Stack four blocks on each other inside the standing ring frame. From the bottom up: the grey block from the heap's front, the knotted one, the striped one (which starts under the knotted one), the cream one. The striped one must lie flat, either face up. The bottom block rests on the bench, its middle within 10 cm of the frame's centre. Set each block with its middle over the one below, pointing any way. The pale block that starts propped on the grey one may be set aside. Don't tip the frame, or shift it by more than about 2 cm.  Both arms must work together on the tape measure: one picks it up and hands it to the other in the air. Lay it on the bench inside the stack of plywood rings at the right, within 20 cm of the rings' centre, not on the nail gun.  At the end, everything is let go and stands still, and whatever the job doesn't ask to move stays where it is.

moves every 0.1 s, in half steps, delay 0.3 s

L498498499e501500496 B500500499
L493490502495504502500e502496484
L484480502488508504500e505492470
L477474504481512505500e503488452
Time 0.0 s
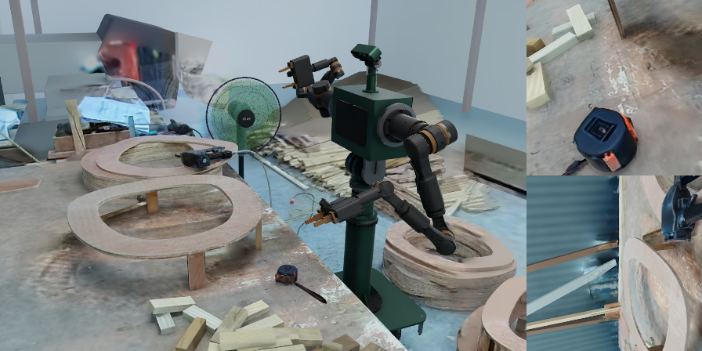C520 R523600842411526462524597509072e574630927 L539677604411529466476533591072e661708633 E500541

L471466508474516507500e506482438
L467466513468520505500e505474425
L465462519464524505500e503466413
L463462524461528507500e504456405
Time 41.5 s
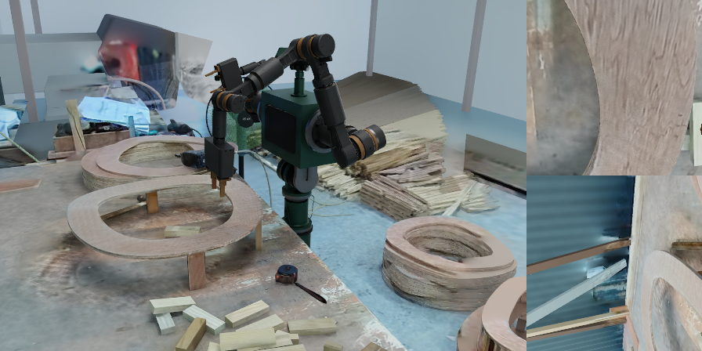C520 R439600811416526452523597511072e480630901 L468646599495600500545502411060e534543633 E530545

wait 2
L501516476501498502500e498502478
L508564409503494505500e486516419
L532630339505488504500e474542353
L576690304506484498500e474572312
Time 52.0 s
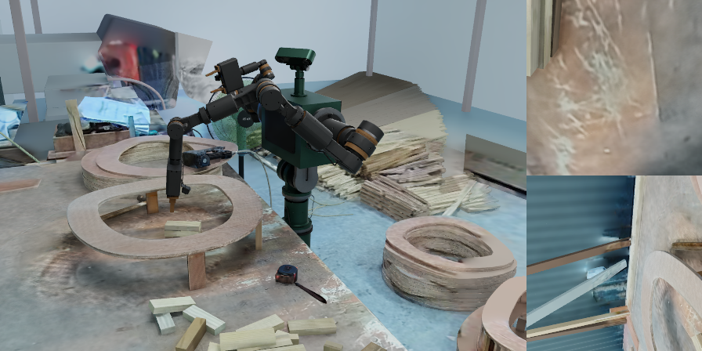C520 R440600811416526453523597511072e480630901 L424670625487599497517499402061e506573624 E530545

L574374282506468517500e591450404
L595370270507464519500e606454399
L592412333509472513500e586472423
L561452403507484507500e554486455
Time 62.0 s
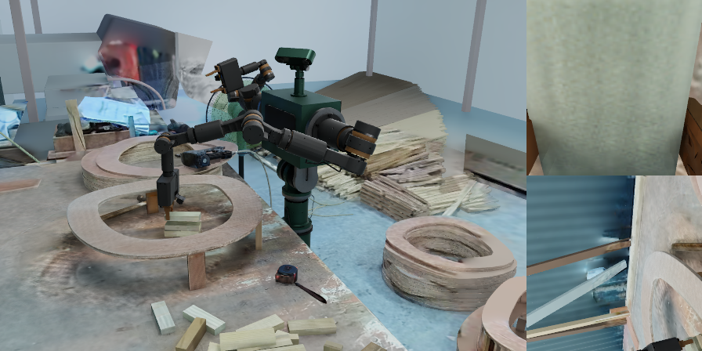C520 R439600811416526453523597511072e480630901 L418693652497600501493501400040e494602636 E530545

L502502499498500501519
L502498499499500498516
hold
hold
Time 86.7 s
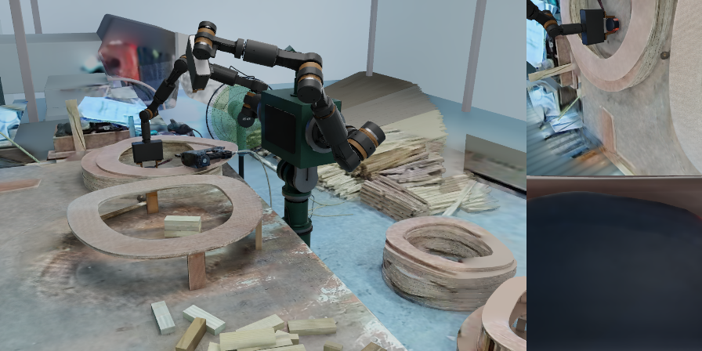C520 R362711819501600500593499536060e411579818 L443572660472562574521579442073e535554597 E475540

R500504500
R500504500
R500504500
R500506500
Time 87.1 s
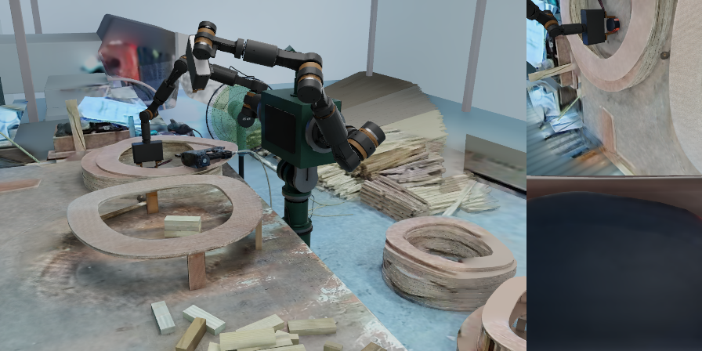C520 R362711819501600500593499536060e411579818 L443572660472562574521579442073e535554597 E475540

R500506500
R500500500
R500500500
hold
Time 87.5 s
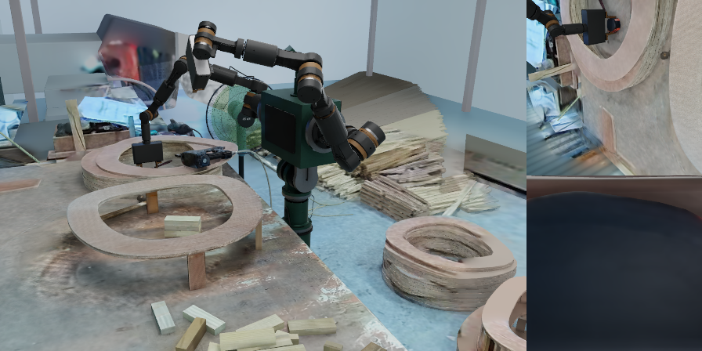C520 R362712819500600500593500536060e411580818 L443572660472562574521579442073e535554597 E475540

hold
R500500500500500500514
R500500500500500500513
R500500502500500500510
hold
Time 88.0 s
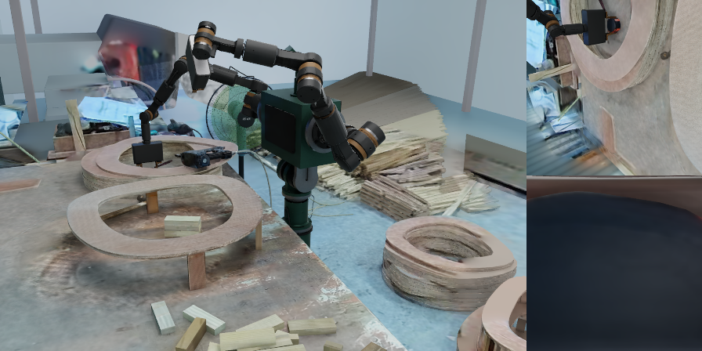C520 R362712819500600500594500535061e411580818 L443572660472562574521579442073e535554597 E475540

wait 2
R500476500
R500450500
R498416500
R498394500
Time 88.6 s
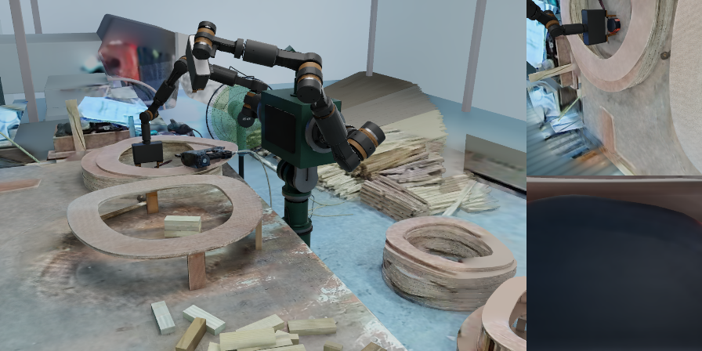C520 R362712819500600500593500536072e412579818 L443572660472562574521579442073e535554597 E475540

R496384498
R496384500
R496386500
R496386500
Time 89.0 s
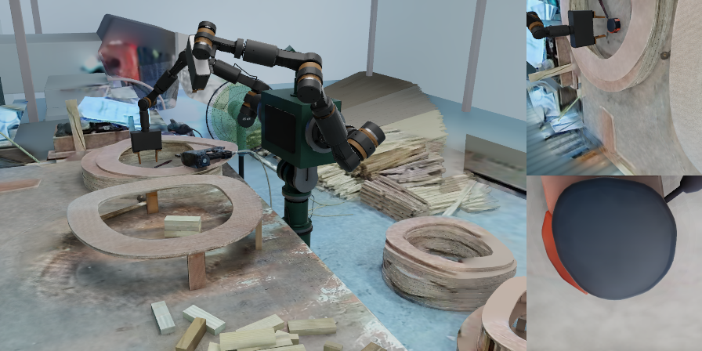C520 R362694818500600499593500536072e418569818 L443572660472562574521579442073e535554597 E475540

R496386500
R496386500
R496434500
R498482500
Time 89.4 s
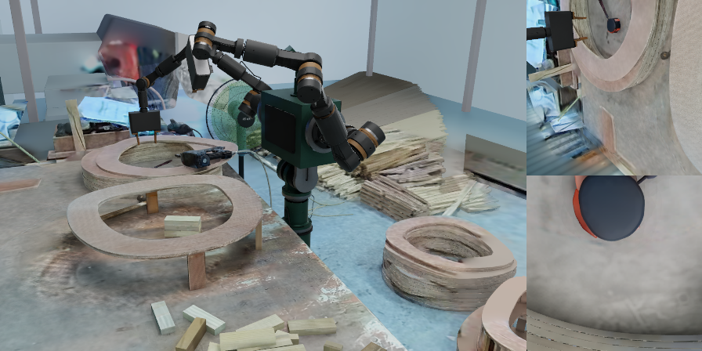C520 R362670818501600499593500536072e427558818 L443572660472562574521579442073e535554597 E475540

hold
hold
hold
hold
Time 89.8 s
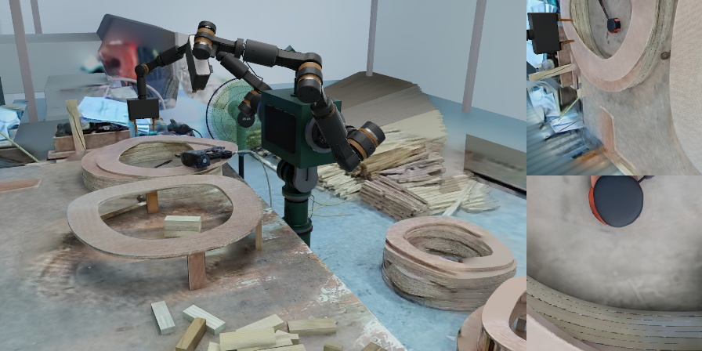C520 R361658818499600499593501536072e432553818 L443572660472562574521579442073e535554597 E475540

hold
hold
hold
hold
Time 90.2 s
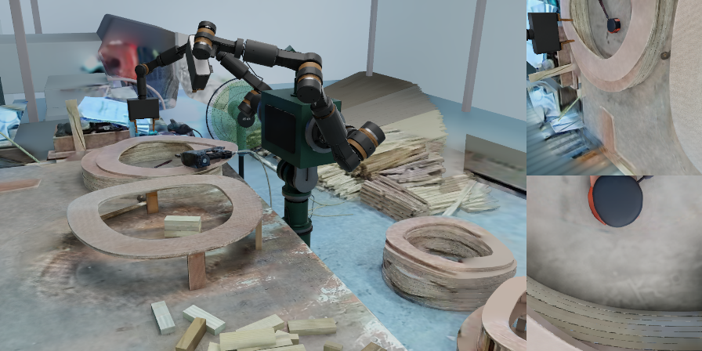C520 R361658818499600499593501536072e432553818 L443572660472562574521579442073e535554597 E475540

hold
hold
hold
hold
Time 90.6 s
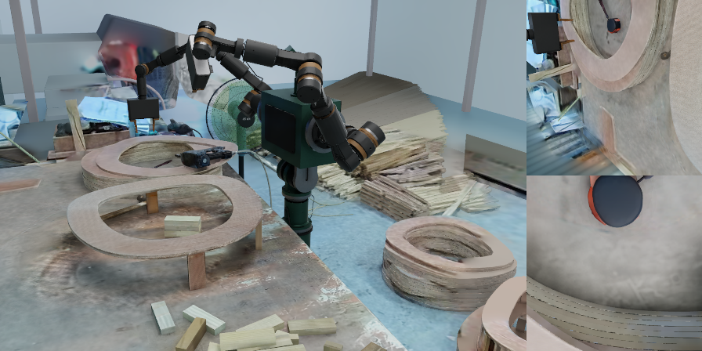C520 R361658818499600499593501536072e432553818 L443572660472562574521579442073e535554597 E475540

hold
hold
hold
hold
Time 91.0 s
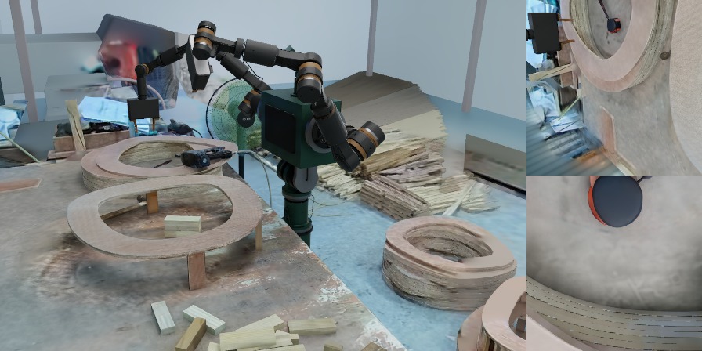C520 R361658818499600499593501536072e432553818 L443572660472562574521579442073e535554597 E475540

done
